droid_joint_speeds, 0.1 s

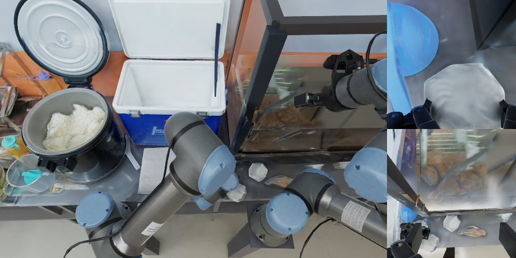R joints -51 -34 -113 -99 74 35, 262 -360 610, 48 2 -87, 0 -100 -3, 88. L joints -145 -140 -125 11 109 -49, 265 -153 20, 42 -3 -91, -7 -100 0, 66. Camera -181 -18 1159, 54 2 -84, 2 -100 -1

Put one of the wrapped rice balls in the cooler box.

[0.00, 0.00, 0.00, 0.00, 0.00, 0.00, 0.00, -0.05, 0.44, -0.12, -0.33, 0.01, -0.04, 0.25]
